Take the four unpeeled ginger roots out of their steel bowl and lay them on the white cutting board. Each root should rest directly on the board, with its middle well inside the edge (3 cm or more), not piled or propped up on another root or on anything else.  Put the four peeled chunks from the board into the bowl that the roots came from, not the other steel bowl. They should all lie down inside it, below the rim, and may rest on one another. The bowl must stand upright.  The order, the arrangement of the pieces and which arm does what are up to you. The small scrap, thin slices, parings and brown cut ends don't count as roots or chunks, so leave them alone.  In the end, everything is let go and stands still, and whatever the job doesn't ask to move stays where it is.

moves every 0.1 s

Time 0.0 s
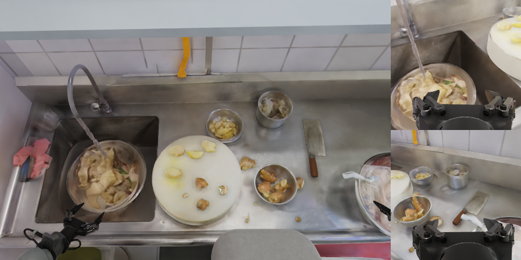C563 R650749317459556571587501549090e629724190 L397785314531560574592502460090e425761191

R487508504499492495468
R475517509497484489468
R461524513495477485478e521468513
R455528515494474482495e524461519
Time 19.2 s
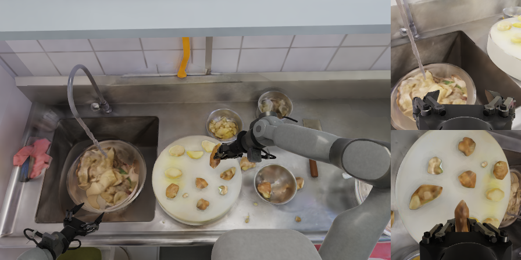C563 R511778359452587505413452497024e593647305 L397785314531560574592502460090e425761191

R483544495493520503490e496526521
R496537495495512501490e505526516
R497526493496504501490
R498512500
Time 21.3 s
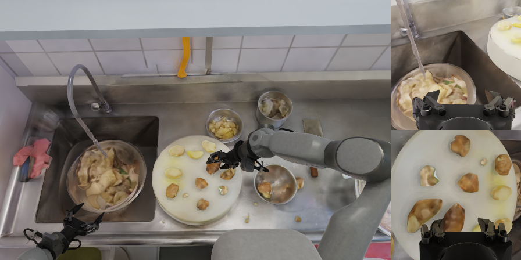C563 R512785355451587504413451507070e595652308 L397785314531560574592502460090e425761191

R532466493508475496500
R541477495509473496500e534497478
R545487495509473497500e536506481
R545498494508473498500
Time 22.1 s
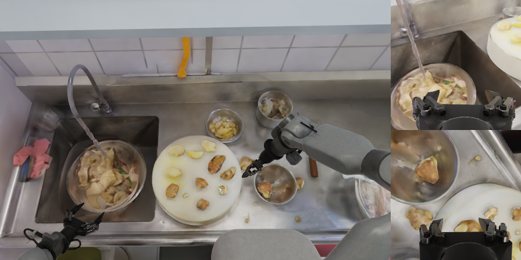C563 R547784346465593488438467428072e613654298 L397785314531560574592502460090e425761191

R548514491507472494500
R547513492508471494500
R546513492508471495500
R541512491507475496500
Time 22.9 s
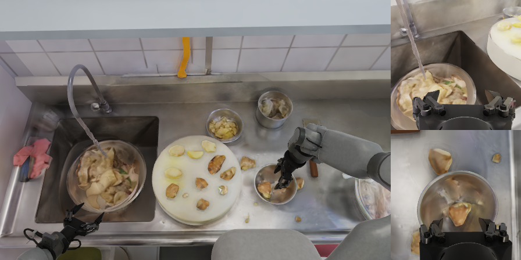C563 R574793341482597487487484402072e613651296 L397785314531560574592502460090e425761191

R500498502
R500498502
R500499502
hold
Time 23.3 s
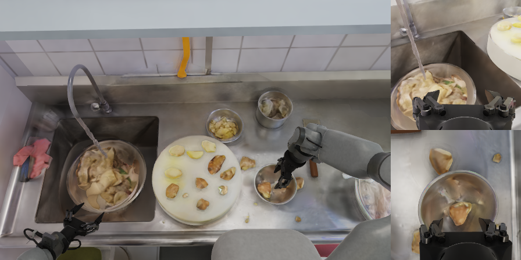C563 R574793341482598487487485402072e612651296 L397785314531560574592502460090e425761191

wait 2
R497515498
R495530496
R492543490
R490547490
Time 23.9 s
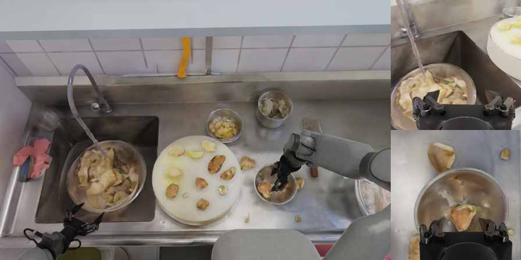C563 R572804341482598489487486402072e612656301 L397785314531560574592502460090e425761191

R491539491
R494530492
R496515496
R498506497
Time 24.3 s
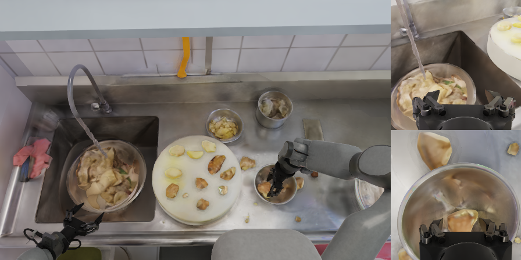C563 R570814339482598488487485402072e610663306 L397785314531560574592502460090e425761191

hold
hold
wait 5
R500500500500500500460
R500500500500500500460
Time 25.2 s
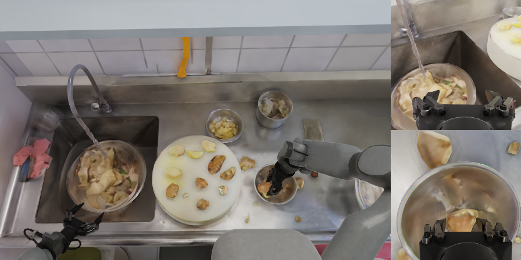C563 R570814338482598488487485402059e610663306 L397785314531560574592502460090e425761191

R500500500500500500460
R500500500500500500460
R500500500500500500460
R500500500500500500460
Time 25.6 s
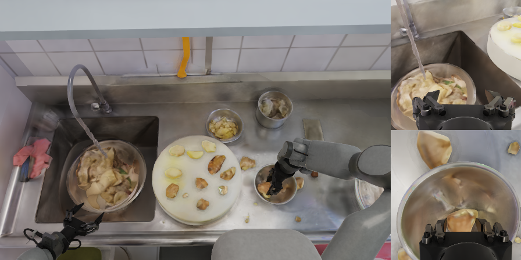C563 R570814338482598488487485402057e610662306 L397785314531560574592502460090e425761191

R500486500
R500472500
R494454503501504501490
R489444505501508501490
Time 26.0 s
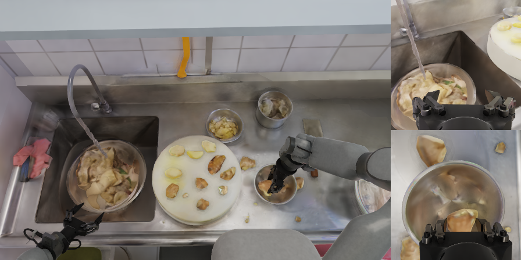C563 R568802338481597487483484403057e611656301 L397785314531560574592502460090e425761191

R474443509502510502490
R462447512502512502490
R450458512502511502490
R444468514502511501490
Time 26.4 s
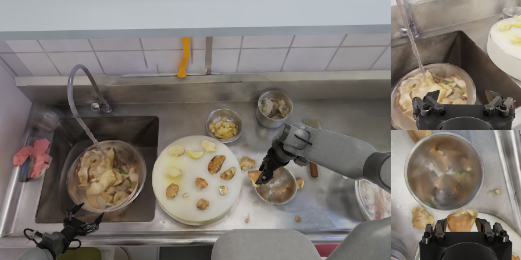C563 R552783342477597493465485407057e608646295 L397785314531560574592502460090e425761191

R440475512501511501490e464481510
R439478513501511501490e455478511
R442480513501510500490
R441479514502510500490
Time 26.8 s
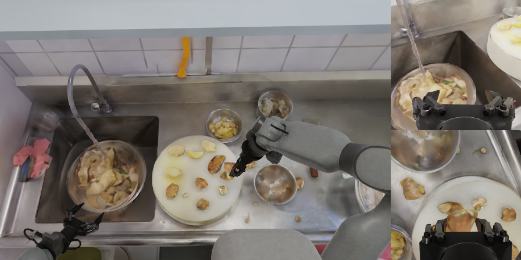C563 R527775347474597498449484415057e594640299 L397785314531560574592502460090e425761191

R440480514502511500490e453484507
R439482512501511501490e449485506
R441495514502510500490
R441508514501511500490
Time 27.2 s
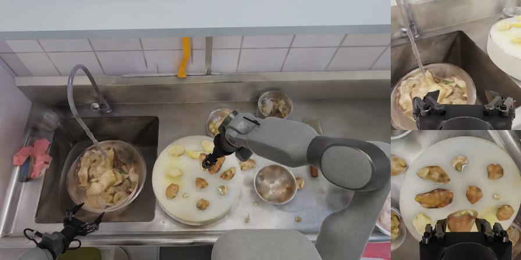C563 R502770353472596504434484426057e577638303 L397785314531560574592502460090e425761191

R457533506500511500490e474526528
R472550503501510500490e492539533
R487551495498509502490
R494543495498507502490
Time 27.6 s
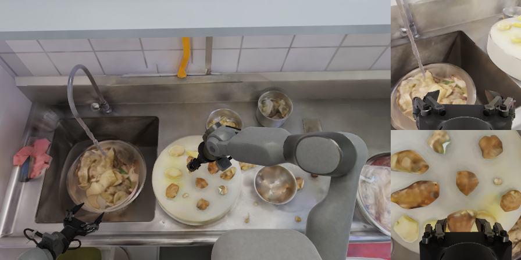C563 R491786355471595510425484436057e571649313 L397785314531560574592502460090e425761191

R500531498499504500490e514532518
R502524497e519532516
R498510498
R500503500
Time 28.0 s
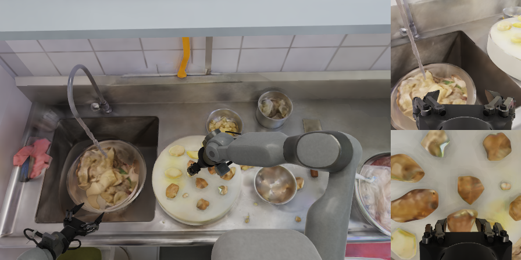C563 R492794354472596509423484438057e575658318 L397785314531560574592502460090e425761191

hold
hold
hold
hold
R500499500500500500514
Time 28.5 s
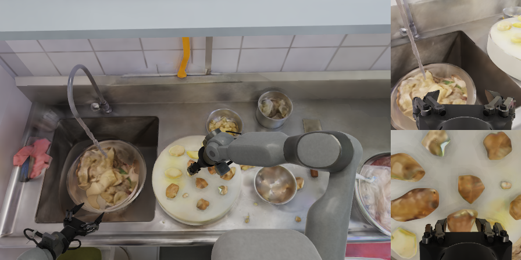C563 R492794355472596509423484438058e575658318 L397785314531560574592502460090e425761191

R500499500500500500513
R499486500501499500511e514501498
R498474499501498500500e519496494
R491473498504486504500
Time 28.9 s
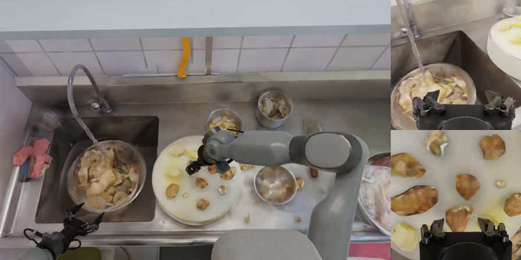C563 R491788354471595509427484433069e579658317 L397785314531560574592502460090e425761191

R488478499508475506500
R487487496508473506500
R484492495508472505500
R481498494508472505500
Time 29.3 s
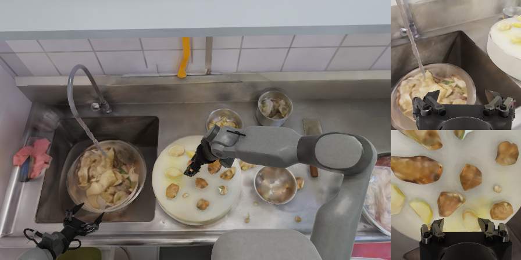C563 R485783353460591507462490408069e583659317 L397785314531560574592502460090e425761191

R480501495509472505500
R480505494508472505500
R481507494508472505500
R491507497505484502500e497511506
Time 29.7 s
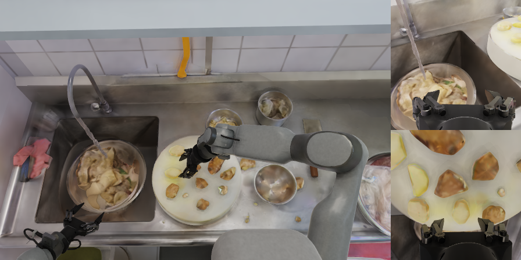C563 R477784352451587501500501400069e581662319 L397785314531560574592502460090e425761191

R499505498501496500500e502508503
R499501498
hold
hold
hold
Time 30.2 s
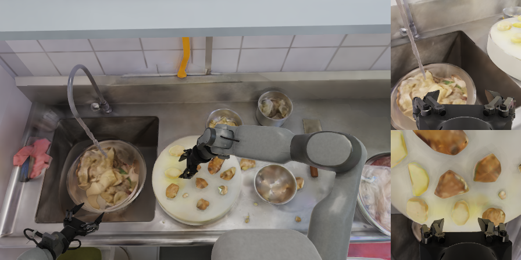C563 R477784351451587500502501400069e581664320 L397785314531560574592502460090e425761191

R494509499499500500489
R488517499499500500489
R485523499500500500493
R485524499e493528511
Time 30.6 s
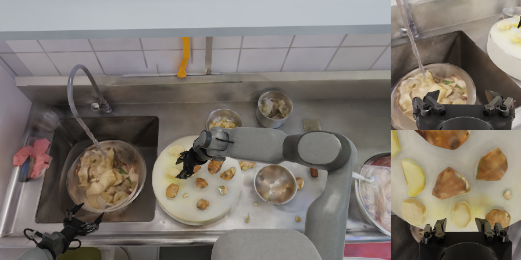C563 R473791352451587500501501400059e577668322 L397785314531560574592502460090e425761191

R488520499e498528509
R490516498
R495508500
R498503500
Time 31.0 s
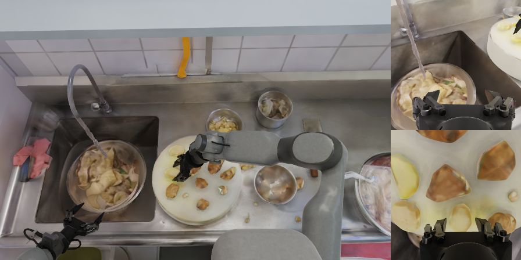C563 R470796351451587500501500400059e577675324 L397785314531560574592502460090e425761191

hold
hold
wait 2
R500500500500500500460
R500500500500500500460
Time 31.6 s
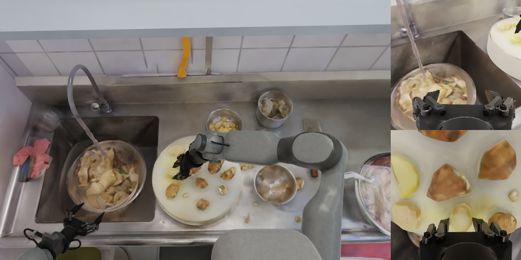C563 R470796351451587500501500400043e577675324 L397785314531560574592502460090e425761191

R500500500500500500460
R500500500500500500463e504505501
R500500500500500500463e504505501
R500500500500500500463
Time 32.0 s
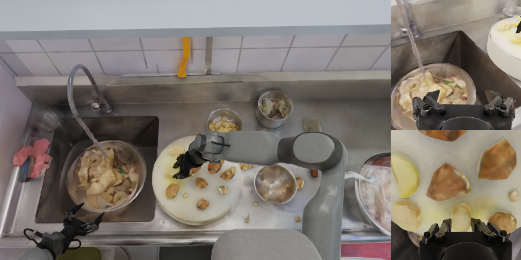C563 R470796351451587500502501400038e577676324 L397785314531560574592502460090e425761191

hold
hold
R501485501
R502471501
R517457501502501501490
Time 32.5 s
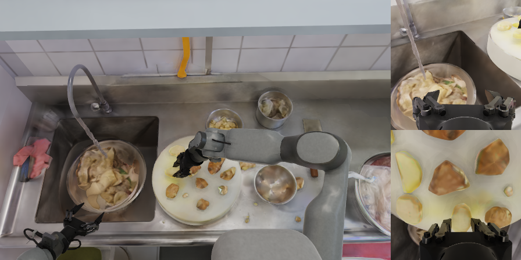C563 R471789351451587500502501400038e580672322 L397785314531560574592502460090e425761191

R534455499503502500490e541471479
R553468499503502500490
R562481498503502501490
R570494497503503500490
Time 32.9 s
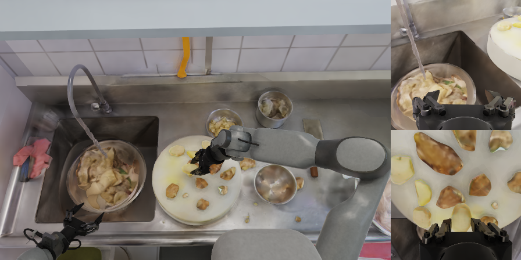C563 R492779350452587504500505400038e599664313 L397785314531560574592502460090e425761191

R570498496503503501490
R569500495502503501490
R569500496502503500490e547496459
R568499497503503500490e544497456
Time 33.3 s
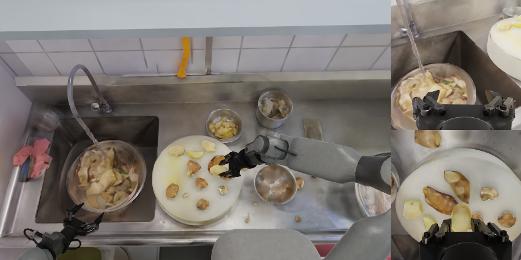C563 R519780348452587509498509400038e619663298 L397785314531560574592502460090e425761191

R569499497503503501490
R569500496502503501490
R568500497503503501490
R566501497503503501490
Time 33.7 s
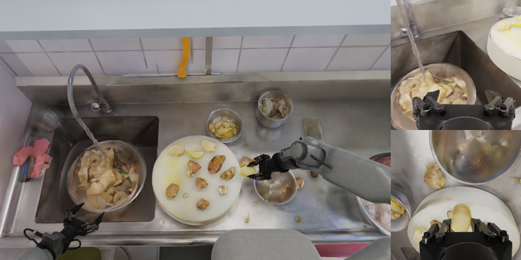C563 R547781346452587513497513401038e634666280 L397785314531560574592502460090e425761191

R566504496503504501490
R560519499503504501490
R554532499503504502490e517523473
R539548497502503501490
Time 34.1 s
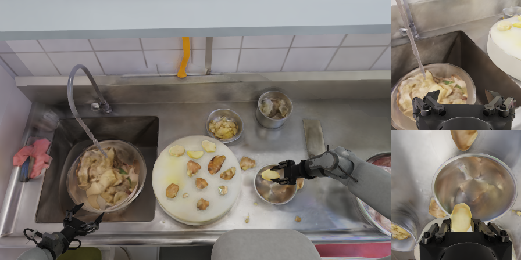C563 R570790346451585519493518402038e643674267 L397785314531560574592502460090e425761191

R526557499502503500490
R512555494
R506548493
R501534496
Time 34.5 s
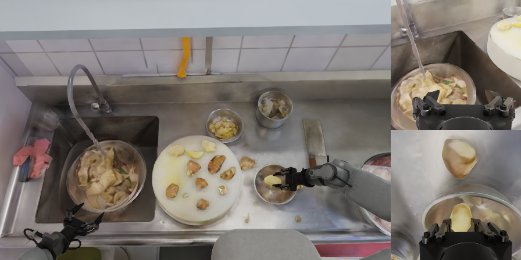C563 R575809346452585521491519402038e642679273 L397785314531560574592502460090e425761191

R501526496
R499513498
R499505499
hold
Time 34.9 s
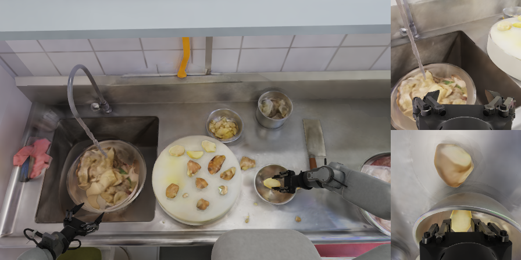C563 R575814345452585520491518402038e641680277 L397785314531560574592502460089e425761191

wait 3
R500500500500500500521
R501499500500500500521
R501485497500500500519
R500472495500500500506
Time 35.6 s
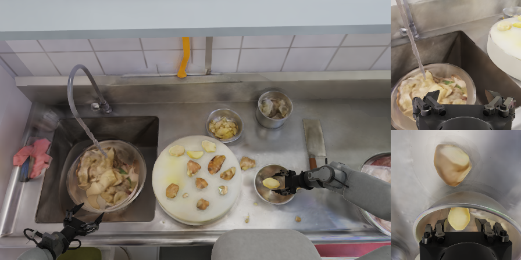C563 R575811344452586519492517402058e642679274 L397785314531560574592502460090e425761191

R491453497500500501500
R485442497499499501500
R466444508500498501500
R452453517499498501500
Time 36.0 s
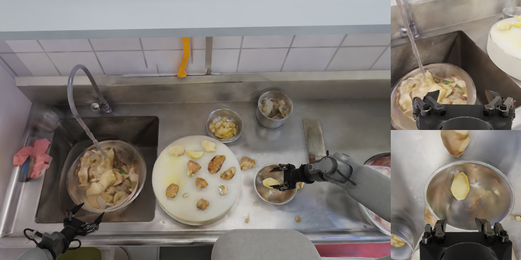C563 R566791344451586517491515401059e642674269 L397785314531560574592502460089e425761191

R442470519498496500500
R439486521498496499500
R438495520497496498500
R438496521496496498500
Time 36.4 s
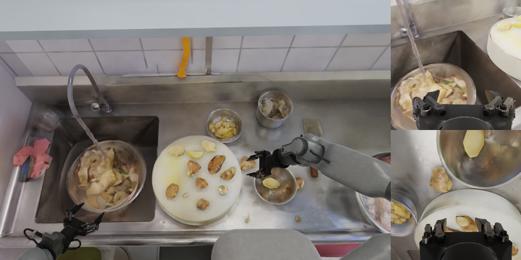C563 R542784353451586513494511401059e629665288 L397785314531560574592502460090e425761191

R437496523497496499500
R437497524497497499500
R437497523497497499500
R436496523497496499500
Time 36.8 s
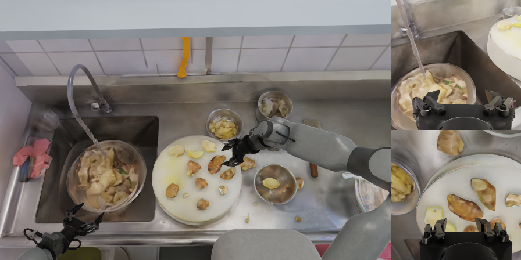C563 R517781363451587507497507400059e610664306 L397785314531560574592502460089e425761191

R436496522497497499500e443500536
R435496523498497500500e441502532
R437499521498497499500
R439502521497497499500
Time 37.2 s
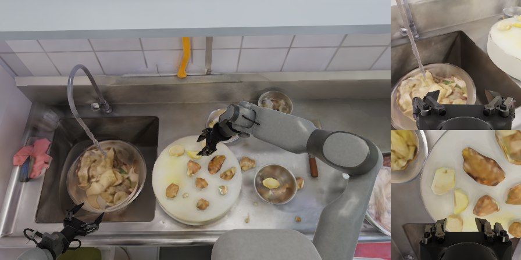C563 R492779373451587503499503400059e589666318 L397785314531560574592502460090e425761191

R451512513498497500500
R463520508499498500500
R481516501
R493506499e497510504
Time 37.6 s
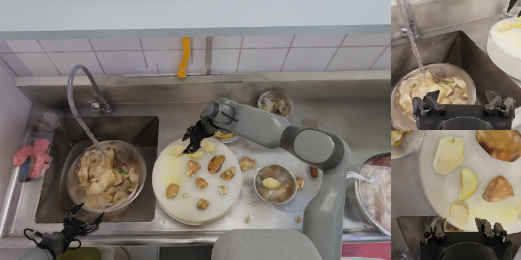C563 R480784376451587500502501400059e576672323 L397785314531560574592502460090e425761191

Re503506501
hold
hold
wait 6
R496509501500500503500
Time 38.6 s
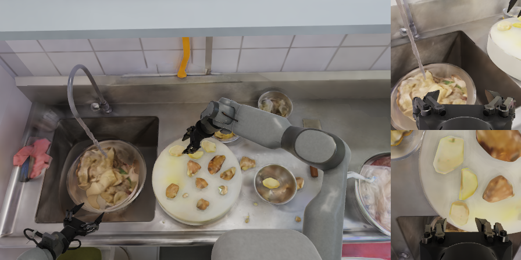C563 R480785376450587500502501400059e577674324 L397785314531560574592502460090e425761191

R491518502500500507500
R489525501499500508500
R487525501499501508500e506534505
R488519501500501505500e503528504
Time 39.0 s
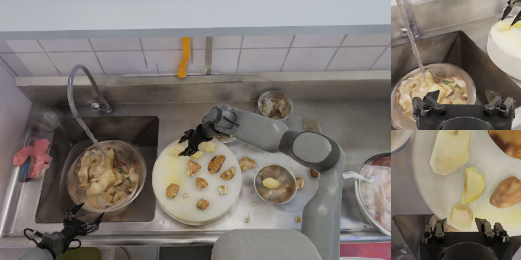C563 R475793376442582500502501400059e579683326 L397785314531560574592502460090e425761191

R489514499
R493506500
R495501500
R498499501
